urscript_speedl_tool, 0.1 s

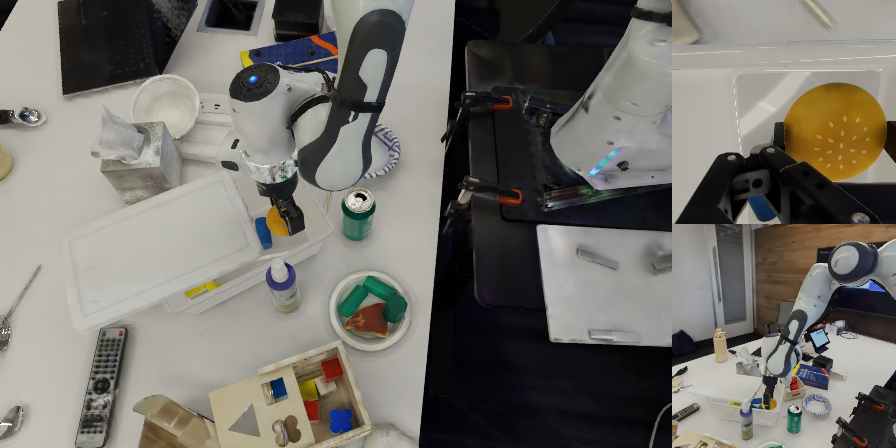R -95 821 431, 3 100 -6, 49 -7 -87, 72. Camera 894, 0 89 45, 100 0 0

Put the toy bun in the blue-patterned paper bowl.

speedl(in_tool([0.033, -0.027, -0.226, 0.19, 0.01, 0.05]), a=5)
rq_move(162)
